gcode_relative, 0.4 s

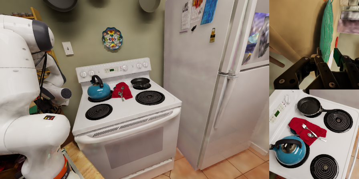R 131 610 35, -27 87 -42, -12 40 91, 30. Camera 39 -435 462, 67 60 -43, 64 -77 -9

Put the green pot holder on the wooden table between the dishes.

G91 G1 X0.0 Y0.0 Z0.0 A0.0 B0.0 C0.0 S30.6
